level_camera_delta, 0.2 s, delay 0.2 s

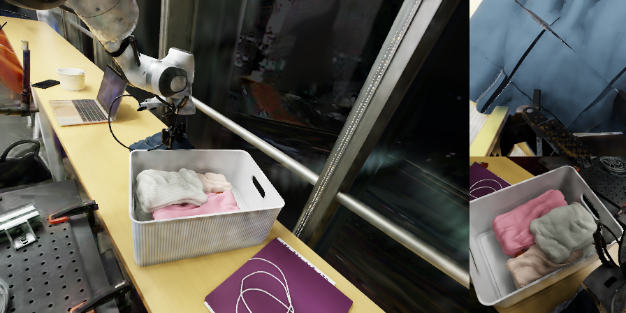R -137 458 786, 1 100 1, 25 -2 97, 72. Camera 548, 11 49 86, 98 -21 0

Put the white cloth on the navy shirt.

R499380487498504501499
